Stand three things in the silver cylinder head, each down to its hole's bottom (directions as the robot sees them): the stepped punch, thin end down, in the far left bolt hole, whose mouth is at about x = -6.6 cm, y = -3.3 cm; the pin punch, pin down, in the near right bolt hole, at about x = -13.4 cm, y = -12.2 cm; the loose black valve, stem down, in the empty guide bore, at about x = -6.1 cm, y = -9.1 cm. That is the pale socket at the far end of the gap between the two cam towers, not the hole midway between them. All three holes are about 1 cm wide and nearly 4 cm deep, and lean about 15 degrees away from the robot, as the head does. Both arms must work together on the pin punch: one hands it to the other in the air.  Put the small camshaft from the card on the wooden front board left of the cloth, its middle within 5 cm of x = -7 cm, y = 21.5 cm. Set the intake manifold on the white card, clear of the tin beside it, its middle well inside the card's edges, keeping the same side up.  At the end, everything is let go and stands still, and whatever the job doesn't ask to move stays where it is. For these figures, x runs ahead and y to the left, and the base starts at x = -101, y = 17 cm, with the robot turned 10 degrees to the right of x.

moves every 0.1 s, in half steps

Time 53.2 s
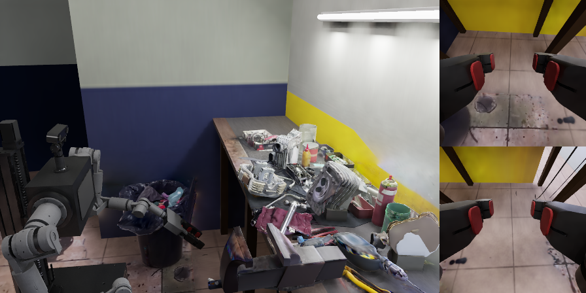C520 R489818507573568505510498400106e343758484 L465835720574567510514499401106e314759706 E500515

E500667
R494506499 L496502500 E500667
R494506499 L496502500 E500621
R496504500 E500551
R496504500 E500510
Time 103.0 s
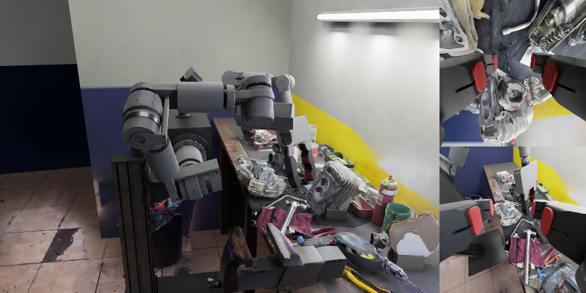C520 R541604548519557580597500477106e454547445 L589672597521594473577501563098e509570667 E500545

L476522498504480503495
L481520495502480502495
L483520493500480500495
L485518492500482500495
L487514490500484500495
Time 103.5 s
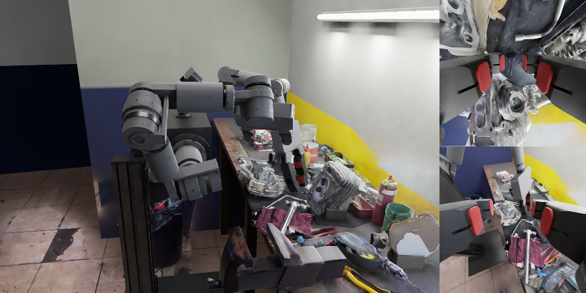C520 R541604548519557580597500476106e453547445 L584677594525594478564501577067e505564664 E500545

L487512492500488500495
L489506492500490500495
L495504493500496500495
L495502495500498500495
L496502497500498500495
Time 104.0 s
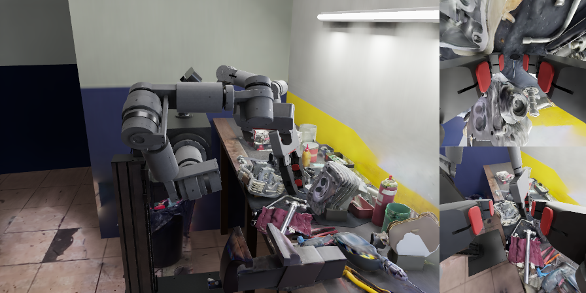C520 R541604548520557580597500476106e453547445 L582679592526594480560501580060e503562662 E500545

L498502498500500500495e507508505
L500502500500500500495e509508507
L500502502502500500495
L498504500500500500495
L498504500500500500495
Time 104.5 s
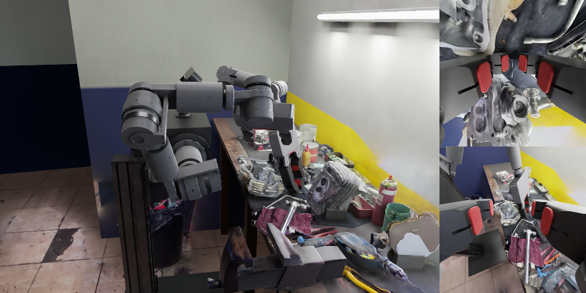C520 R541604548520557580597500476106e453547445 L582680592526594480559501580019e504563663 E500545

L500502502502500500495
L500500502500500500496
hold
hold
L500500500502502500507
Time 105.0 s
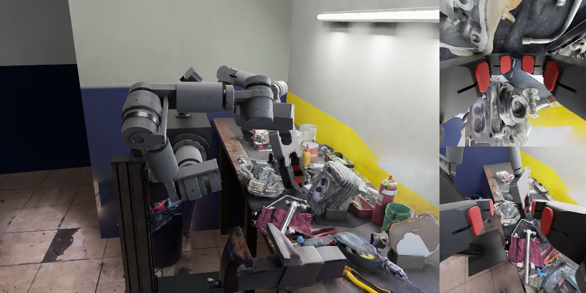C520 R541604548520557580597500476106e453547445 L582680593526595480559500581003e504563663 E500545

hold
hold
hold
hold
hold
L500484502
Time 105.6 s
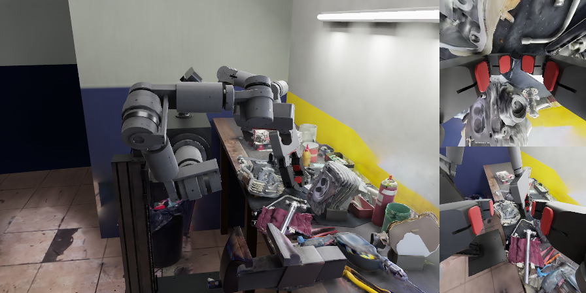C520 R541604548520557580597500476106e453547445 L582679593526595481559500580003e504563663 E500545

L501468504
L502444516
L498424528
L494414540498496502500
L491410545496496501500
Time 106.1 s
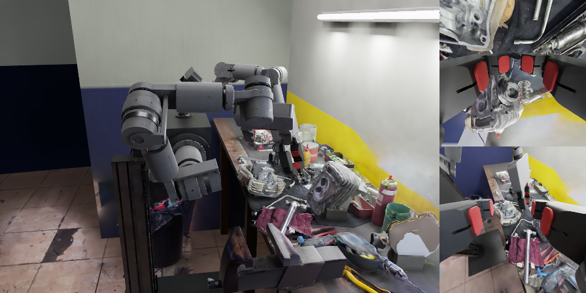C520 R541604548520557580597500476106e453547445 L581663600525595481559501581003e500559668 E500545

L488404539481476507500
L484400528468456513500
L484406512452438521500
L482416499444428526500
L482418495442424526500
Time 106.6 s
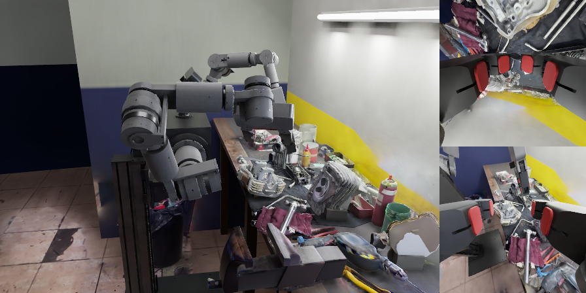C520 R541604548520557580597500476106e453547445 L576639604524587457510541590003e491552688 E500545

L484418496442422526500
L485434494446424535500
L484452496449426543500
L484478498455430556500
L482496495458436565500
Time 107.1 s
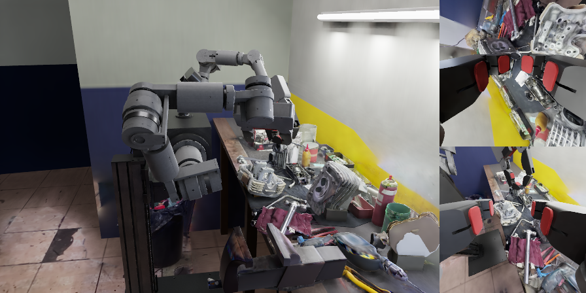C520 R541604548519557580597500476106e453547445 L571627603530574440441564550003e477548704 E500545

L484506496460438567500e499494496
L481510495459440569500e496496497
L482506495459438569500
L481506495459438569500
L482506495460438567500
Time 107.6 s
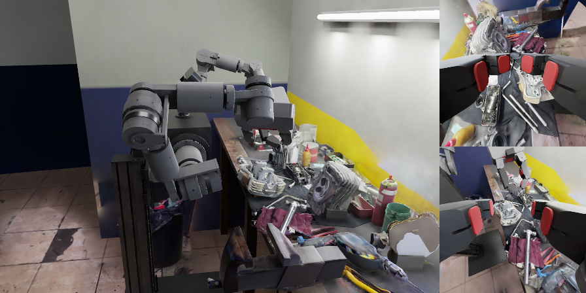C520 R541604548519557580597500476106e453547445 L565630602522565427403508478003e475548706 E500545

L484508498459438569500
L482522497465448557500
L480536497473458547500
L484540498486478524500
L490540499495494505500
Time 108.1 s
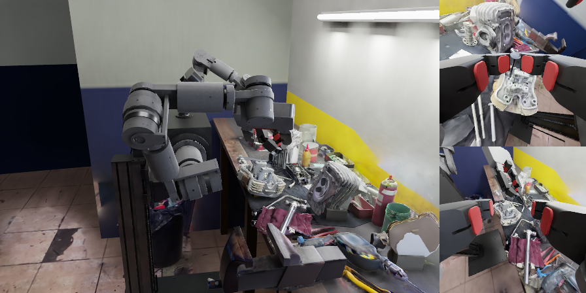C520 R541604548519557580597500476106e453547445 L560638601526556421422463449003e472549713 E500545

L494530499
L496522499
L500510502
hold
hold
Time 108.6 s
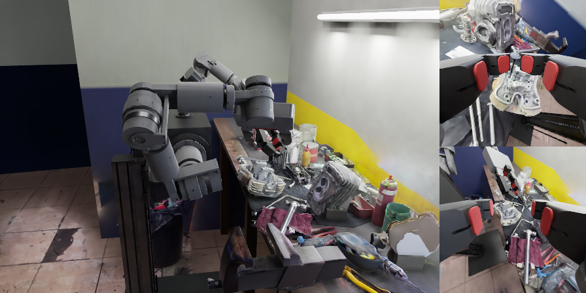C520 R541604548519557580597500476106e453547445 L559642601526556421422463449003e473551715 E500545

hold
L499510496502500502500
L496518489505500505500
L494526487505500507500
L492532487505502507500e522504487
L493530491
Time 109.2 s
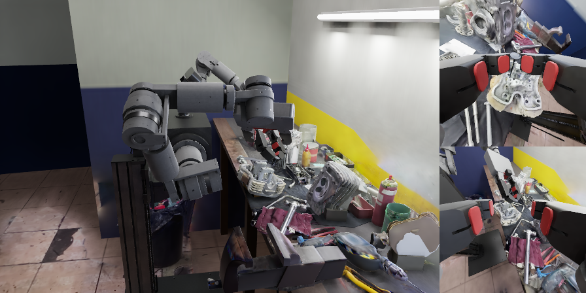C520 R541604548519557580597500476106e453547445 L558648599523560423424461448003e476551712 E500545

L494526497
L494524501
L494522501
L494522501
L494522501e506520525
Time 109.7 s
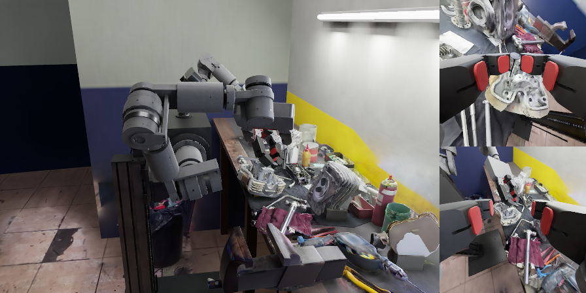C520 R541604548519557580597500476106e453547445 L556654599522560423424461448003e478553714 E500545

L496514501e507520523
L498510502
L498506500
hold
hold
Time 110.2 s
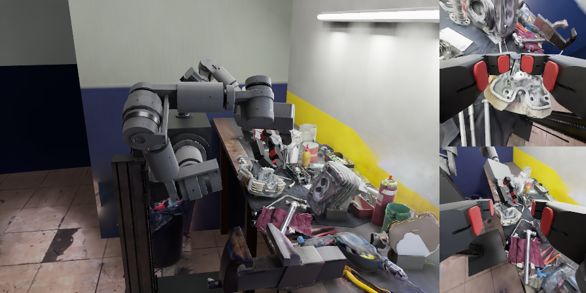C520 R541604548519557580597500476106e453547445 L555657599522560423424461448003e479556718 E500545

hold
L501486506500500500540
L502472510500500500540
L512436514500500500540
L520404517500502498540
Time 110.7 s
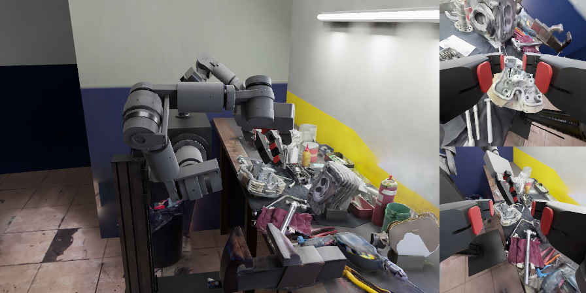C520 R541604548519557580597500476106e453547445 L557646601522560423424461448076e476553715 E500545

L528420516514526474540
L532446515527550452523
L529478510533562440506
L529498508536566437500
L531504509536566437500
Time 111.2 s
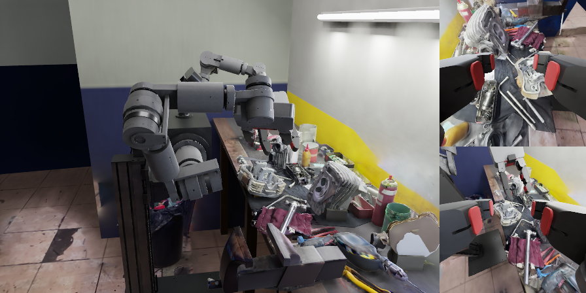C520 R541604548519557580597500477106e454547445 L565636605518569430402509484106e480551707 E500545

L529504508536566437500
L529504508536564435500
L529502508536564435500
L533500511536566435500
L533500511536566435500
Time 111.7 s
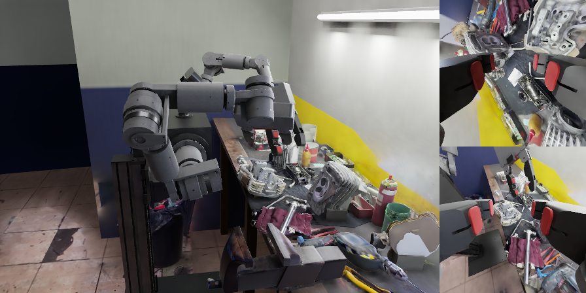C520 R541604548519557580597500476106e453547445 L573636607524578442436557551106e484551702 E500545

L533506507536566437500
L536508505537568439500
L536526499539572445500
L540542490538576451500
L541556484541578458500
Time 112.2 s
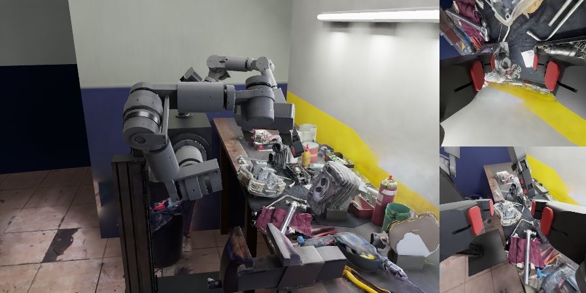C520 R541604548519557580597500477106e454547445 L585643607532582452526541587106e492556700 E500545

L541564480542580462500
L540574476540574466500
L538580473535566469500
L532576473521540481500
L524572473509516493500e530526464
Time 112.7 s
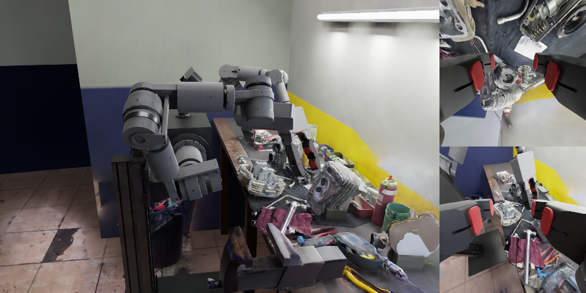C520 R541604548519557580597500476106e453547445 L594662600530587460576504565106e506566688 E500545

L522562477504506499500e523522471
L517554478
L511542483
L508528489
L505512495
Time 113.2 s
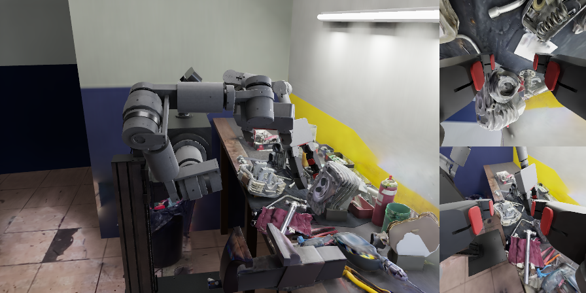C520 R541604548519557580597500476106e453547445 L598673595529587460577503564106e511571682 E500545

L500504498
hold
hold
L502502498
L503504496
L502506498
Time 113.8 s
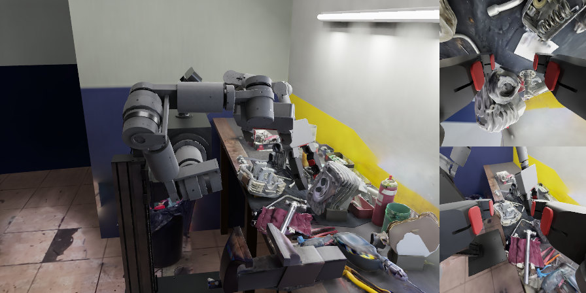C520 R541604548519557580597500476106e453547445 L598673595529587460577503564106e511572682 E500545

L503506496500498498500
L503504496
L502504498
L502504498
L502506498
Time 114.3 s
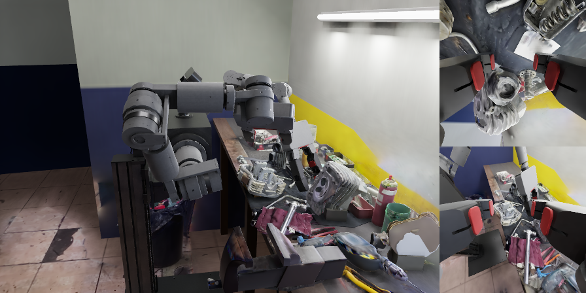C520 R541604548519557580597500476106e453547445 L599675594530587461577503564106e511572682 E500545

L502506498
L500504498
L500504498
L500506500
L500508500
